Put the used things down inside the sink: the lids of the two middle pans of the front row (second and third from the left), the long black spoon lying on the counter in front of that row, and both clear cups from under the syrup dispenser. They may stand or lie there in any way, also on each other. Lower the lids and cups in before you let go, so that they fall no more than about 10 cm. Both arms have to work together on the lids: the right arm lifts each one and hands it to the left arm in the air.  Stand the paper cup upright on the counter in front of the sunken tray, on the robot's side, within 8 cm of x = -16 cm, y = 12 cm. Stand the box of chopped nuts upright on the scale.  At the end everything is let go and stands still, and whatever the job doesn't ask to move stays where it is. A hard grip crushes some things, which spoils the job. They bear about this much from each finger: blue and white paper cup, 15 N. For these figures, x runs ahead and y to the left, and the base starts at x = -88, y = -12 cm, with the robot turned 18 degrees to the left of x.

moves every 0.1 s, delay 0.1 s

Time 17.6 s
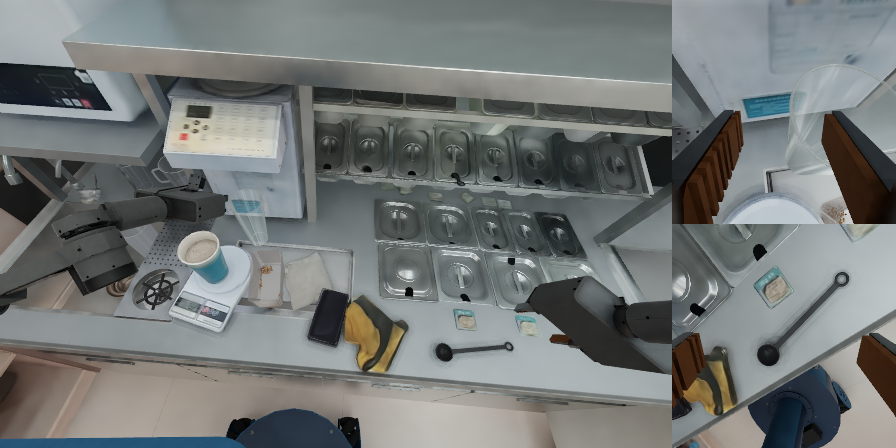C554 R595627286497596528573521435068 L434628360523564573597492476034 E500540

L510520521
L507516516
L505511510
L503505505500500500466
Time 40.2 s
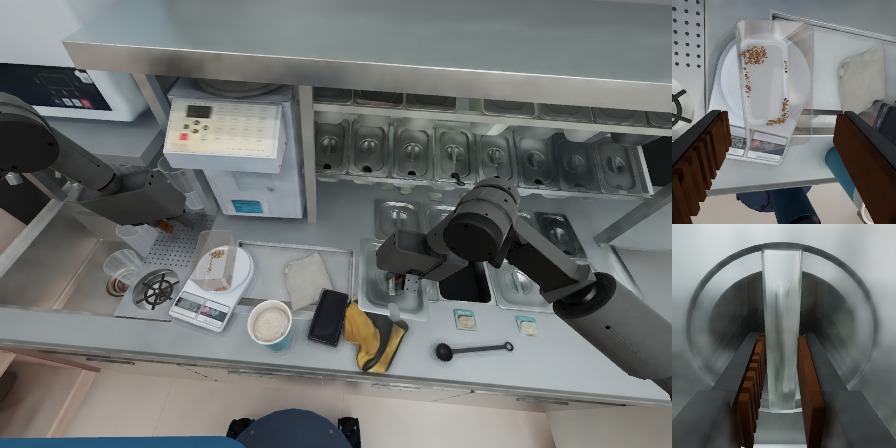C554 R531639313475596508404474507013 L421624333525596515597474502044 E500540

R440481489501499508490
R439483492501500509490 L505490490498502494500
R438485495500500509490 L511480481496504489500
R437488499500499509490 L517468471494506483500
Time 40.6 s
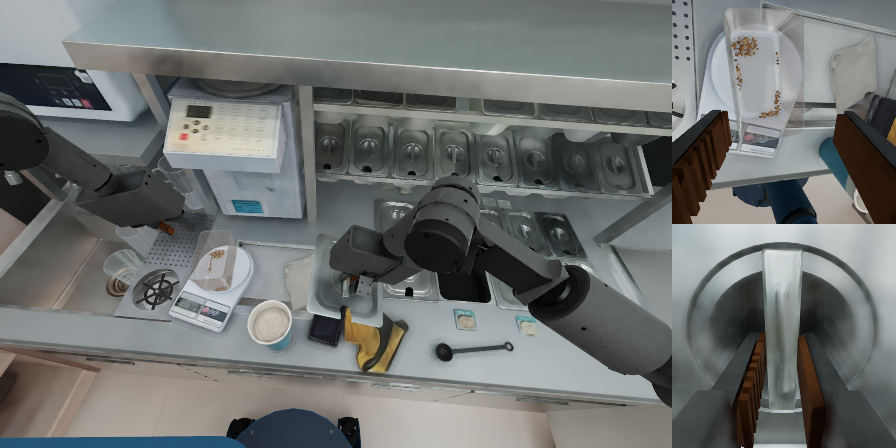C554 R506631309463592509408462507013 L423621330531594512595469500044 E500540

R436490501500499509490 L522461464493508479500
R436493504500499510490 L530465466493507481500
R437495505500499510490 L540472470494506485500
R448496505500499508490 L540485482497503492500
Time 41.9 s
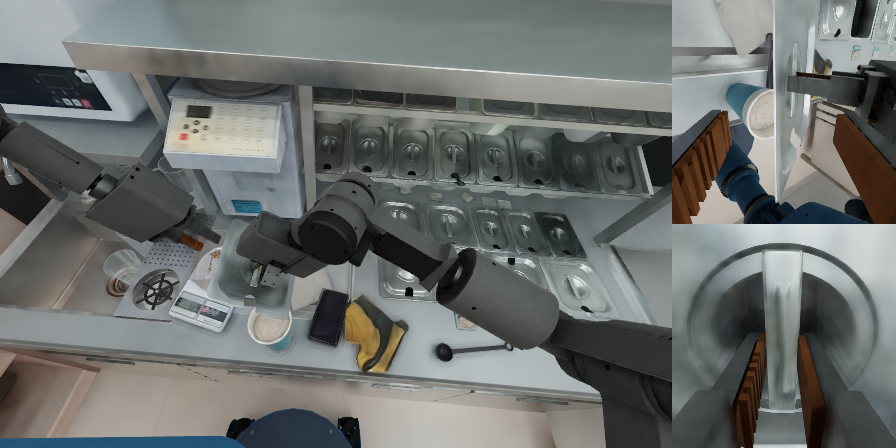C554 R465626311444582508418443506013 L448607313560580496580440494044 E500540

L518527499
L515521498
L510514498
L505507500500500500460
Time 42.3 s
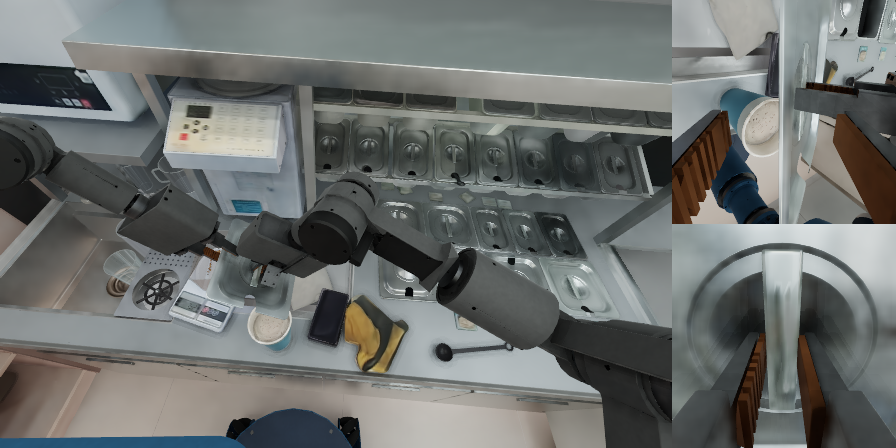C554 R465626311444582508418443506013 L453616313560580496580440494044 E500540

L501502500500500500460
L500500500500500500481
L500500500500500500492
L500500500500500500492
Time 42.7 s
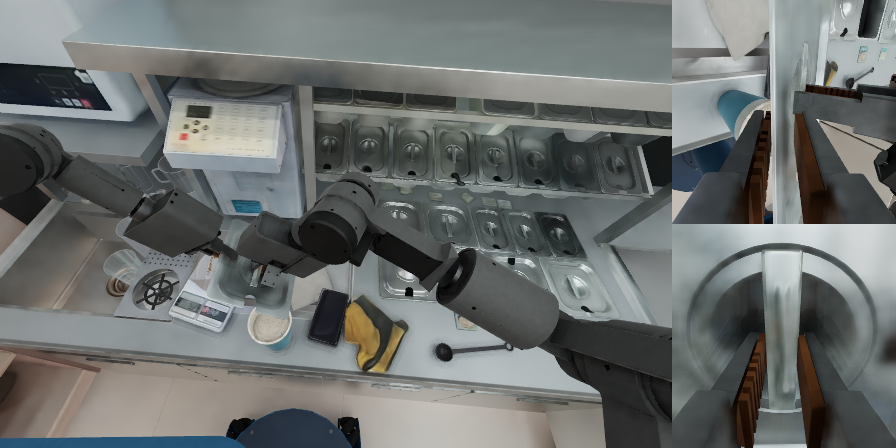C554 R465626311444582508418443506013 L455617312560580496580440494010 E500540

L500500500500500500492
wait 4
R500500500500500500514
R500500500500500500510
hold
hold
hold
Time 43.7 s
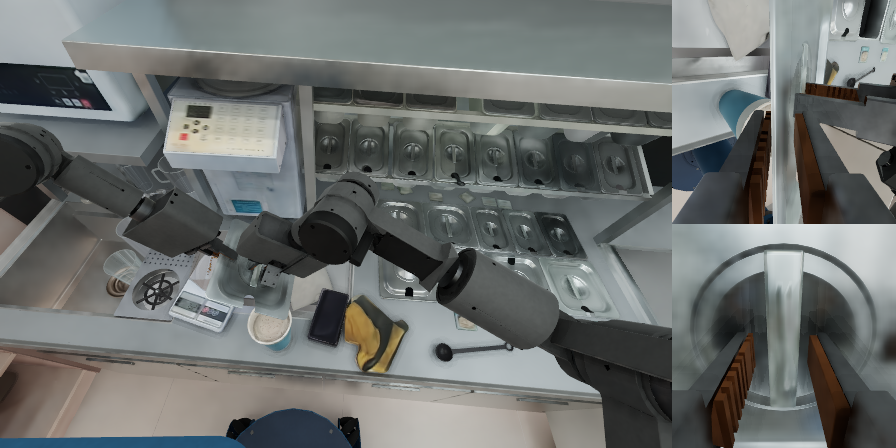C554 R465626311444582508418443506023 L454617312560580496580440494010 E500540

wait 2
R510487499
R520474498
R540484502501500498500 L485500503500496500492
R556500505501500496500 L469499507500491500492
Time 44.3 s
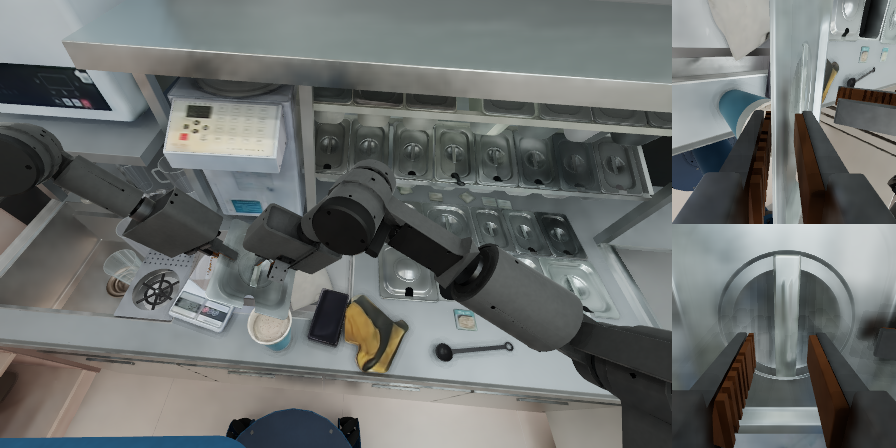C554 R471620311444583508418444506023 L453618312560580497580440495010 E500540

R563509508500501495500 L452498511500485500492
R563514509500501494500 L442498513501482500492
R563516509500501494500 L437498514501482500492
R563516509500501494500 L437499513500482500492
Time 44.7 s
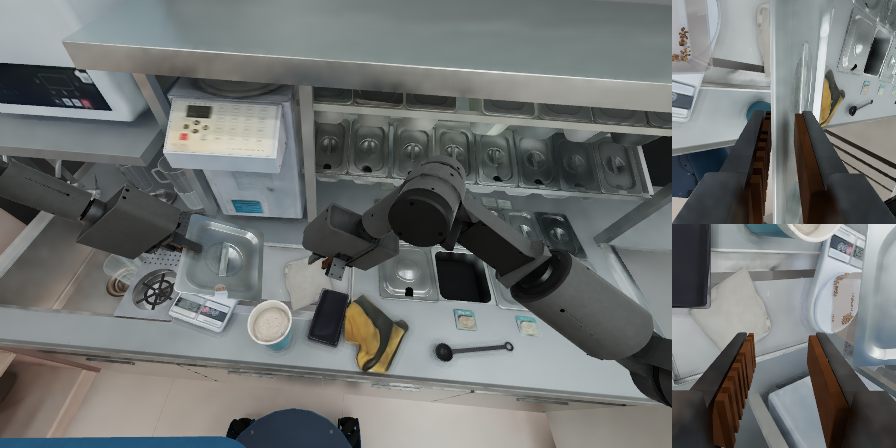C554 R497624314451587509413450506023 L433618316559580510579440513010 E500540

R564516509500501494500 L437500513500481500492
R564517509500501494500 L438501513500481500492
R563517509500501494500 L438503514500482500492
R563516508500501494500 L438505514500482500492
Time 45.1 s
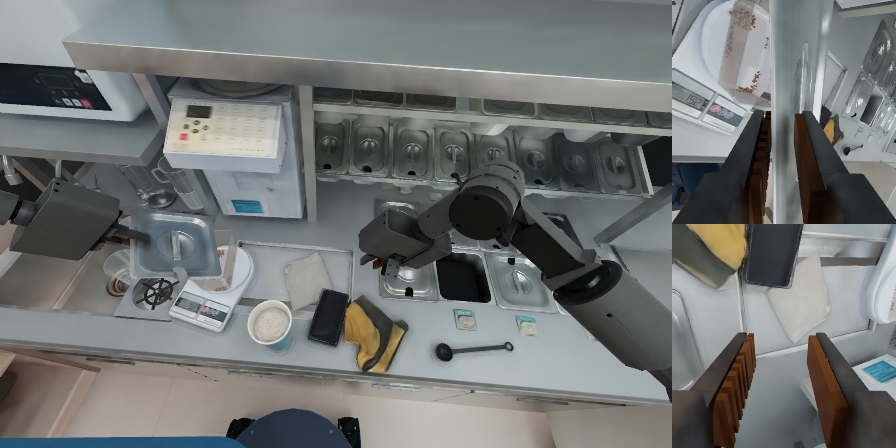C554 R524631318459591509409459506023 L407618322554580525573441534010 E500540

R563516508500501494500 L438508513500481500492
R563517509500501494500 L438509513500481500492
R563517509500501494500 L439511514500482500492
R563517508500502493500 L439513514499482501492
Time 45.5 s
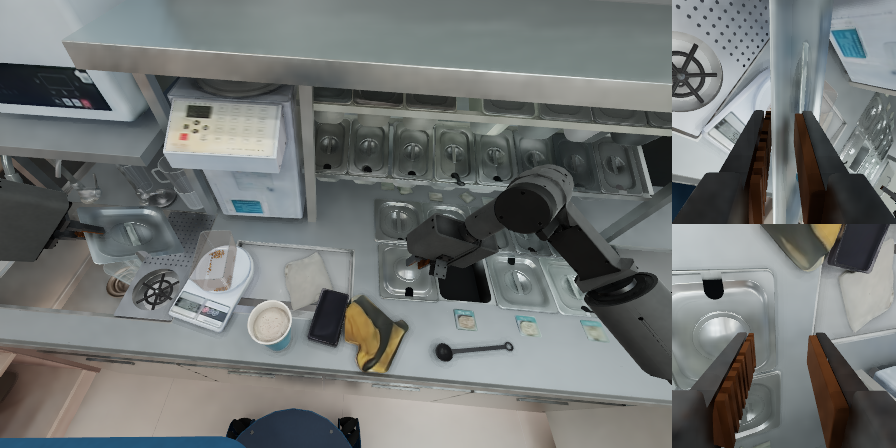C554 R550638321468594510406467505023 L381621327545581539561441552010 E500540

R563517508500502493500 L439514514499482501492
R563517508500501494500 L440515514499482500492
R562517507500501494500 L440515513499481500492
R562518507500501494500 L440515513499481501492
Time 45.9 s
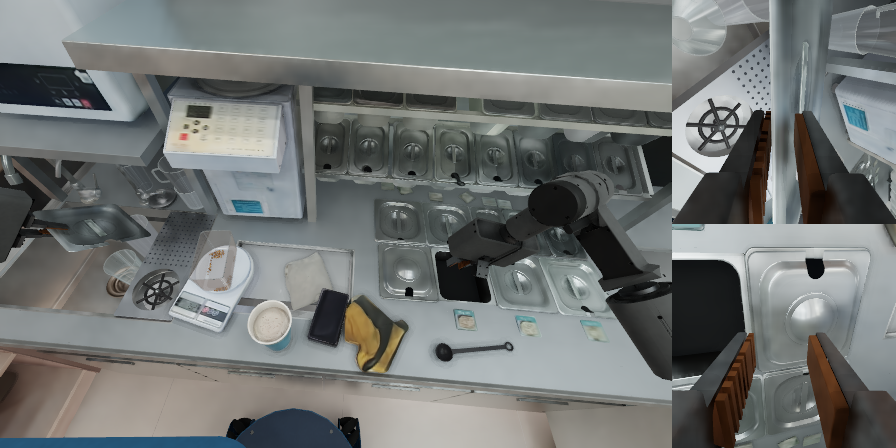C554 R577645325477597511403476506023 L355627333532582548545442568010 E500540

R562521507500501493500 L440516514499482501492
R561522506500501493500 L440517514499482500492
R560524505500501493500 L443523513499483500492
R560526505500501493500 L447530513499484501492
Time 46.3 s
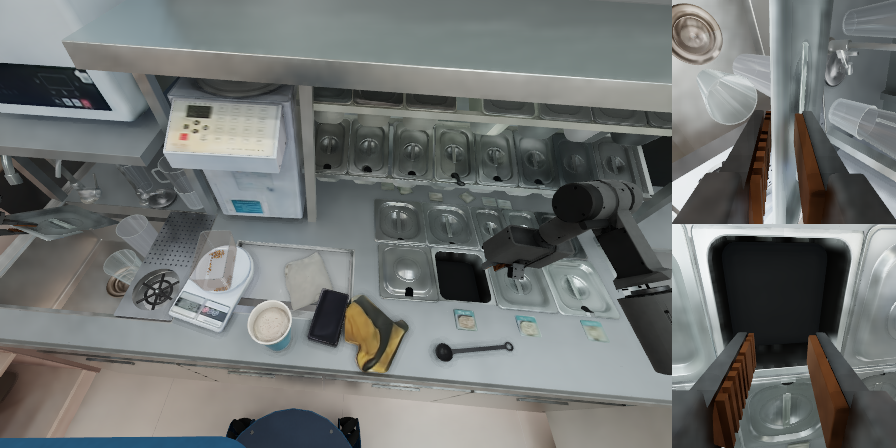C554 R603654328487599511401486506023 L330634339518582554526443578010 E500540

R559528505500501493500 L456540513499486501492
R557529505500501493500 L464548513499488501492
R547525503500501494500 L476555512499492500492
R537520502500501495500 L486559510499495500492
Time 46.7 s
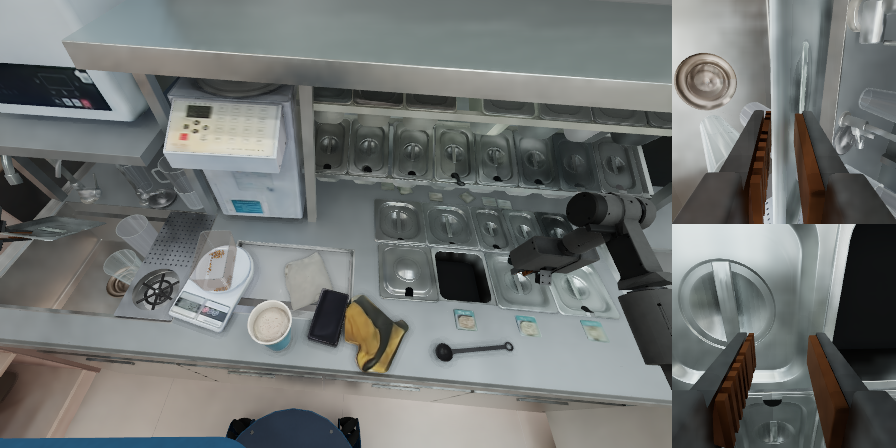C554 R628665330497599512400496507023 L312652344506583555510444582010 E500540

R519510502 L494562508
R505503500 L499563508
L501562508499499500492
L501562508
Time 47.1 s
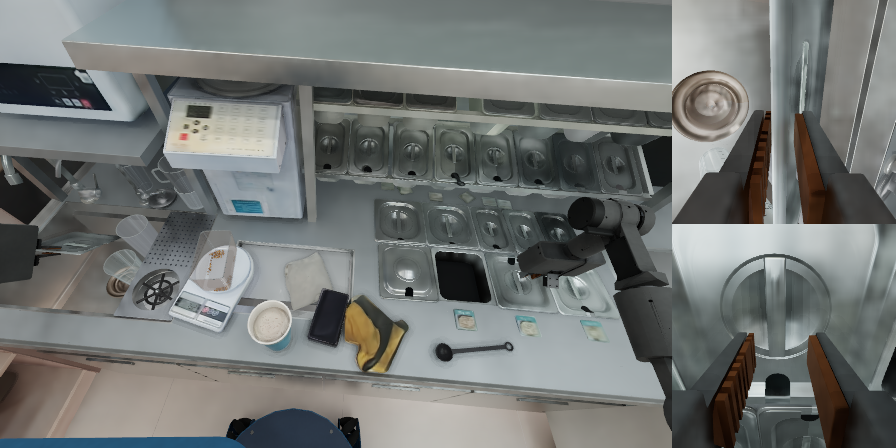C554 R635669330501599511400500508023 L309678348504584555507445583010 E500540

L501560507
L502557506499499500492
L502541503
L502526501
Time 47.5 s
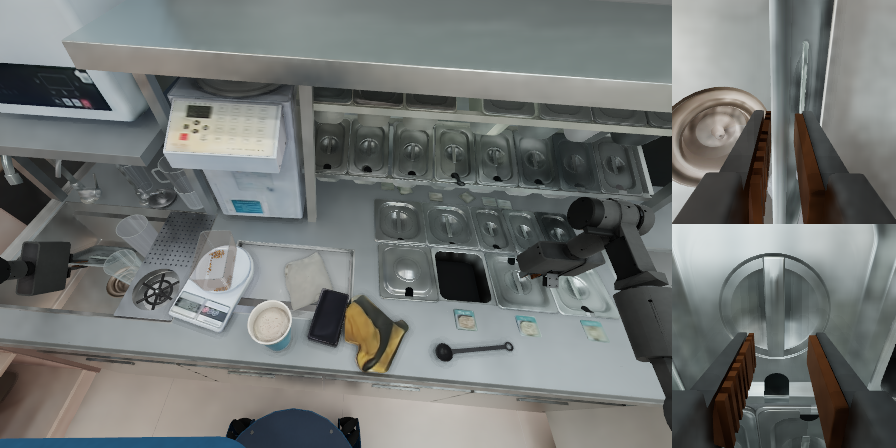C554 R635669330501599511400500508023 L310702351503584554506446584010 E500540

L500511500500500500536
L501503500500500500536
L500500500500500500517
hold
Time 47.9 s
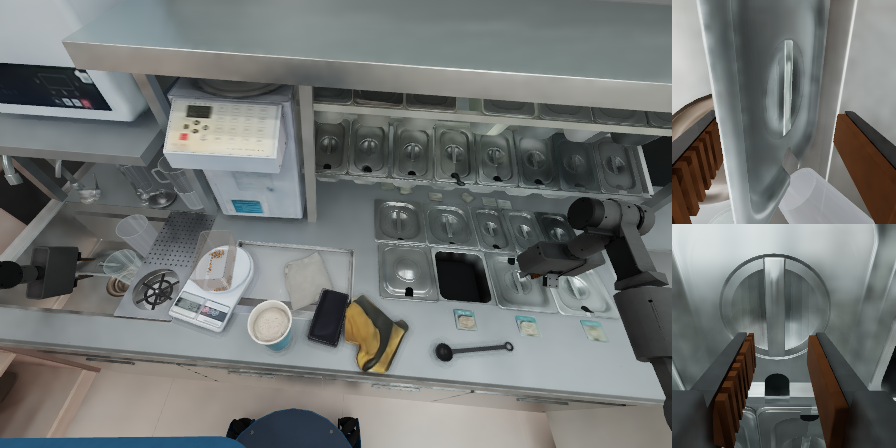C554 R635669330501599511400500508023 L310707351503584554506446584045 E500540

hold
hold
hold
hold
